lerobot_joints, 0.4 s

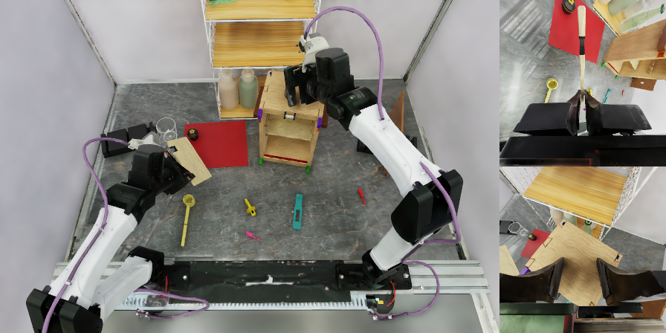R joints 24 94 92 -26 3 0, 440 -102 289, 82 35 -45, 39 -92 0, 69. L joints -17 47 40 -34 0 -47, 242 202 159, 72 -23 -66, 26 -79 56, 6. Camera -189 12 955, 50 2 -87, 0 -100 -3
{"right_j1.pos": 24.2, "right_j2.pos": 94.3, "right_j3.pos": 91.9, "right_j4.pos": -25.5, "right_j5.pos": 2.9, "right_j6.pos": -0.1, "right_grip.pos": 83, "left_j1.pos": -17.5, "left_j2.pos": 47.2, "left_j3.pos": 39.9, "left_j4.pos": -34.3, "left_j5.pos": -0.4, "left_j6.pos": -46.6, "left_grip.pos": 7}

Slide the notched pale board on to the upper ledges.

{"right_j1.pos": 24.1, "right_j2.pos": 95.1, "right_j3.pos": 92.2, "right_j4.pos": -27.8, "right_j5.pos": 2.2, "right_j6.pos": -0.2, "right_grip.pos": 84, "left_j1.pos": -40.2, "left_j2.pos": 45.2, "left_j3.pos": 33.1, "left_j4.pos": -19.7, "left_j5.pos": -24.4, "left_j6.pos": -65.7, "left_grip.pos": 0}
